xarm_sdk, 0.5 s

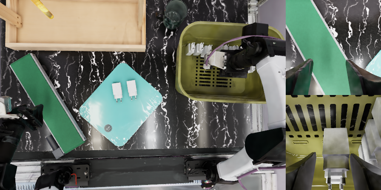R 428 -404 74, 0 -9 -100, 100 -7 0, 51. L 290 354 169, 81 0 -59, 0 -100 0, 51. Camera 313 0 741, 1 -4 -100, -2 -100 4
right.set_servo_cartesian([428.3, -404.3, 73.6, 179.8, 4.9, 85.9])
right.set_gripper_position(504)
left.set_servo_cartesian([290.5, 354.3, 169.1, -180.0, -53.9, 0.1])
left.set_gripper_position(497)

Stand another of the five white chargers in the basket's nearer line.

right.set_servo_cartesian([430.9, -366.1, 191.8, 159.3, -0.6, 80.5])
right.set_gripper_position(548)
left.set_servo_cartesian([290.8, 354.5, 169.1, -179.9, -53.9, 0.0])
